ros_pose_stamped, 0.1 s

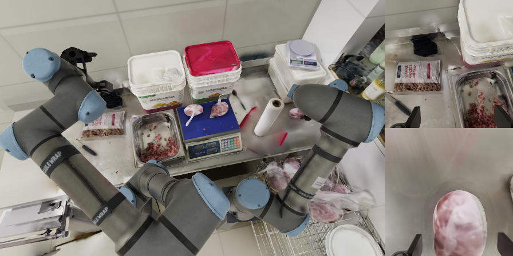R 507 -724 51, 19 11 -98, 97 -17 17, 88. L 368 306 516, 47 2 -88, 0 -100 -2, 88. Camera -167 -18 1122, 50 -3 -87, -8 -100 -1
right_pose: {position: {x: 0.5072, y: -0.7240, z: 0.0513}, orientation: {x: 0.758, y: 0.643, z: 0.107, w: 0.022}}
right_gripper: {position: 0.0876}
left_pose: {position: {x: 0.3682, y: 0.3064, z: 0.5163}, orientation: {x: -0.970, y: 0.001, z: -0.245, w: 0.008}}
left_gripper: {position: 0.0875}

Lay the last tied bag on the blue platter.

right_pose: {position: {x: 0.5114, y: -0.7222, z: 0.0325}, orientation: {x: 0.752, y: 0.649, z: 0.108, w: 0.021}}
right_gripper: {position: 0.0874}
left_gripper: {position: 0.0876}
